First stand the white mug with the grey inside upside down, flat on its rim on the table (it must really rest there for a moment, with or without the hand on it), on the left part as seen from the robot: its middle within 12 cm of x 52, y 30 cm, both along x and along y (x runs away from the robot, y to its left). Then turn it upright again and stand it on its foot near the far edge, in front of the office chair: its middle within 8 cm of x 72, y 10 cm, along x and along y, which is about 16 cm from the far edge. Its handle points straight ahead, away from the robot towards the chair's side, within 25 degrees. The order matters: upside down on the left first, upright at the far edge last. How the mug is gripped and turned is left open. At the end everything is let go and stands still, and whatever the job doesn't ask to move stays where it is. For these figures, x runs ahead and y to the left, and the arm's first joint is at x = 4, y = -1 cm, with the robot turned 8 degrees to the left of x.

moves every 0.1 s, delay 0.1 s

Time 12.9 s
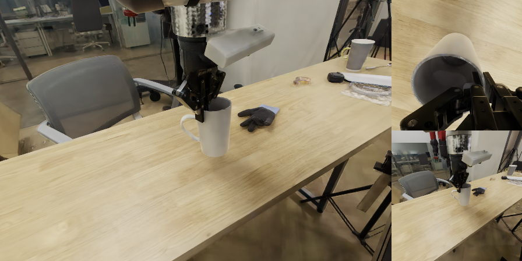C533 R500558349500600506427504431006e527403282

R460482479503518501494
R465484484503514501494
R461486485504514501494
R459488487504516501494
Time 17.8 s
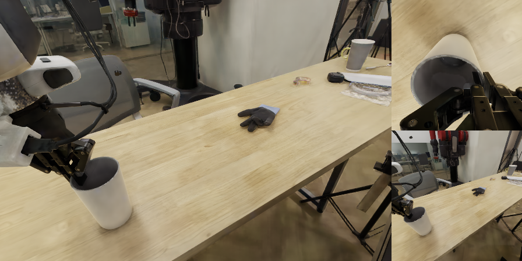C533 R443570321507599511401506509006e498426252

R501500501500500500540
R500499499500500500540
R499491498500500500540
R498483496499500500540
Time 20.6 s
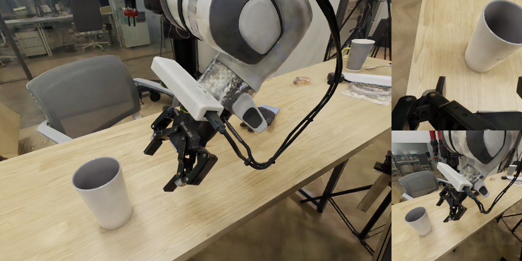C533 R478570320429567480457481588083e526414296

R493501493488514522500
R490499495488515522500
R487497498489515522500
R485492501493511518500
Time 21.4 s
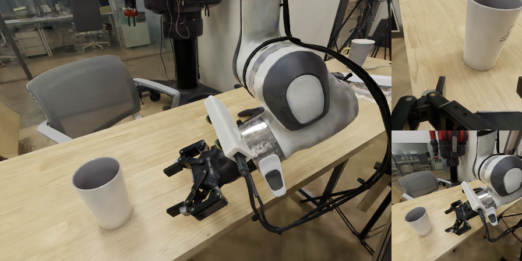C533 R479579318410543491488494599083e531432311

R482485504497508515500
R481484505496509516500
R480483505495511517500
R482483505496508514500
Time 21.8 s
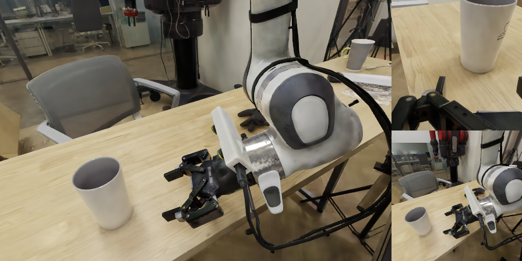C533 R478581317406534497496499600083e533438315

R484481506498505511500
R485478507501503509500
R484475508502502508500
R484473507502501507500
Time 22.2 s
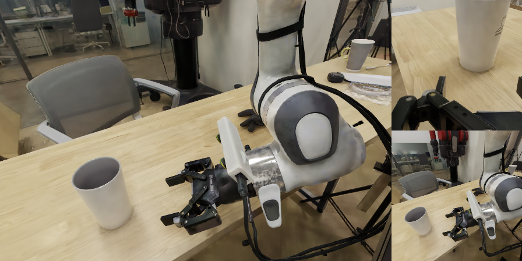C533 R478583317405531500500502600083e534442317

R484473506502501507500
R488476505502501506500
R493481504502501504500
R499487502
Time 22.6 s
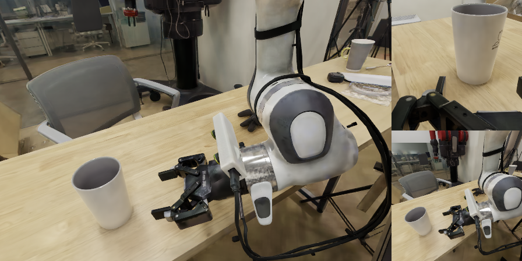C533 R473579319403525501501501600083e535441317

R502492499
R503495495
R503497493
R502499494
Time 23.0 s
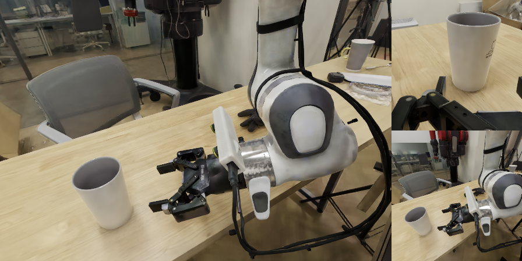C533 R474577320403525502502499600083e536440318

R501500497
hold
hold
hold
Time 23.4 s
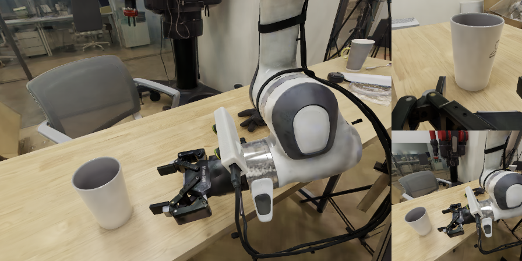C533 R474576319403525502502500600083e536440317

R491503501
R482505502
R468509502
R457514504
R459518504
R459523503499500497500
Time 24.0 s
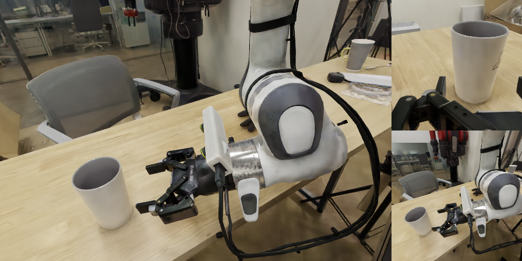C533 R465575319403523501501498600083e534440317

R463526502498500497500
R472526503497501497500
R475526504497502498500
R478526504497502498500
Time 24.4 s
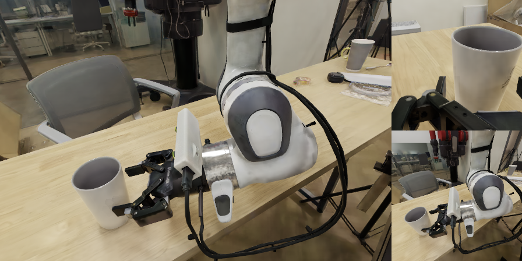C533 R457576319403523500499498600083e531441315

R481525504498502498500
R482524504498502497500
R483523504497502497500
R483522503497502497500
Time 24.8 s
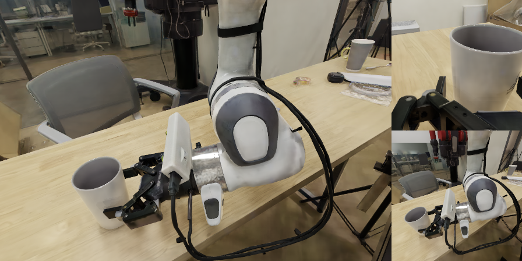C533 R453578319403523500500498600083e529443315

R484521503497502498500
R484521503497502498500
R487521503497502498500
R487521502497502498500
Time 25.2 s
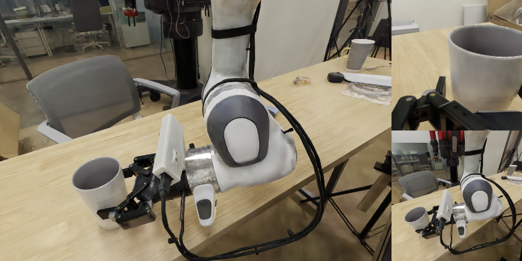C533 R450578319403523500500498600083e528444314

R488521502498502498500
R489520502498502498500
R491520502498502497500
R492519502498501497500
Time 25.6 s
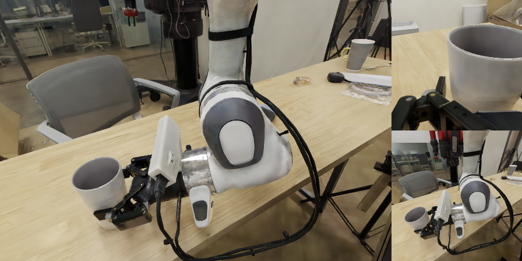C533 R449579319403523501500498600083e528445314

R493519502498501497500
R493516502498501498500
R495512501
R498507501
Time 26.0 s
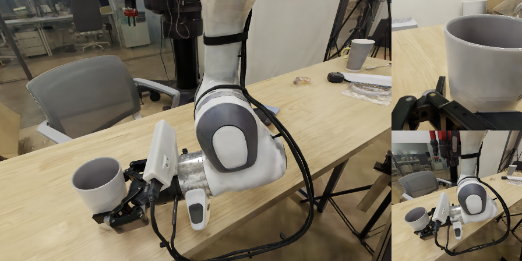C533 R447583320403525501501499600083e526447313

R501502502
R502498502
R502497502
R502496502
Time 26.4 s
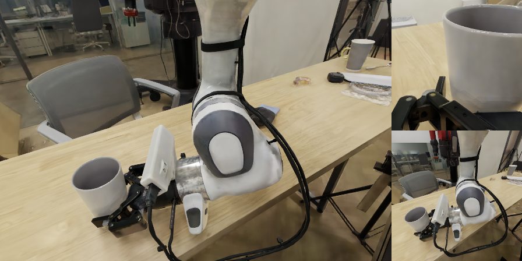C533 R447585320403525501501500600083e526449313

R503496502
R503496502
R502496501
R502496501
R501496500
R501496500
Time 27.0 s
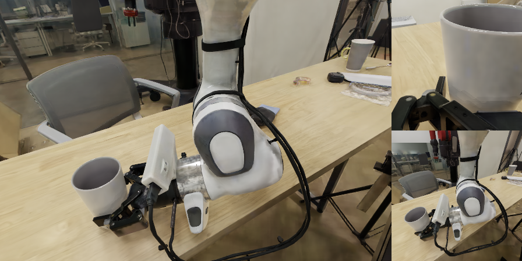C533 R447584320403526501501500600083e526449313

R501497499
R501497498
R502498497
R502499497
